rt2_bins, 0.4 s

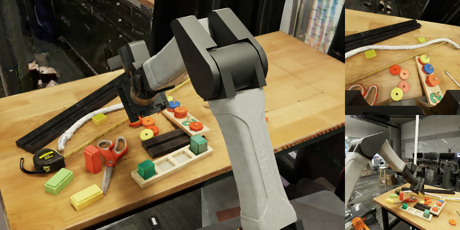R 530 54 91, 76 -12 -64, 4 -97 23, 50. Camera -289 263 669, 78 -26 -57, -32 -95 0

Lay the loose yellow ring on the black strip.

0 128 128 128 128 129 128 85
